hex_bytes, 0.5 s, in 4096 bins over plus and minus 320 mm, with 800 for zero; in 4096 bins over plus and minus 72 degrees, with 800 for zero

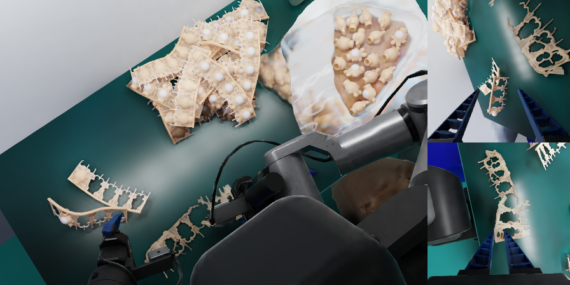R 59 1116 107, -29 94 -15, -42 1 91, 22. L -197 1085 60, 0 76 65, 15 64 -76, 81. Camera 1182, 0 97 24, 100 0 0

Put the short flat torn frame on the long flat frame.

9D67E79118C87FB5E0FFF67381E85696786B96B312
